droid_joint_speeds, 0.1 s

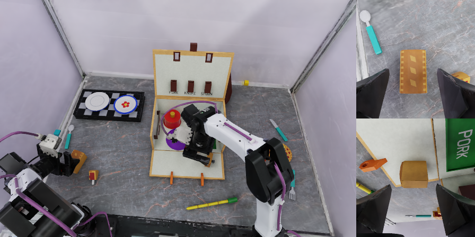R joints 37 114 90 -66 0 -39, 289 -107 81, 0 0 -100, 98 -22 0, 74. L joints 58 70 29 -22 56 57, 227 434 86, 84 -21 -50, -24 -97 0, 76. Camera -83 -12 884, 55 3 -83, 8 -100 2

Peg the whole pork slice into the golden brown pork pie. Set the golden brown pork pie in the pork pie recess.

[-0.02, 0.00, -0.22, 0.22, 0.00, -0.02, 0.14, -0.11, 0.21, -0.22, 0.50, -0.03, -0.15, 0.12]
